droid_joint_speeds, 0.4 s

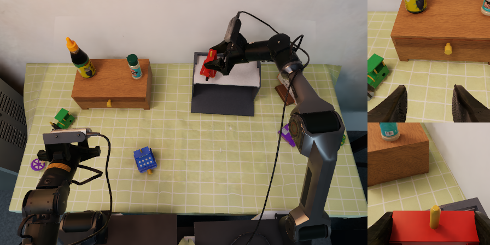R joints 5 129 -112 63 61 -91, 515 -56 201, 26 81 -52, 95 -30 1, 58. L joints 1 32 -28 3 33 -4, 215 317 246, 83 12 -55, 10 -99 -6, 34. Camera -13 19 861, 40 2 -91, 2 -100 -1

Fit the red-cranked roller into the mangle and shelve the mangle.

[-0.01, 0.01, 0.07, 0.05, -0.06, -0.10, 0.83, 0.00, 0.00, -0.01, 0.01, 0.00, 0.00, 0.65]
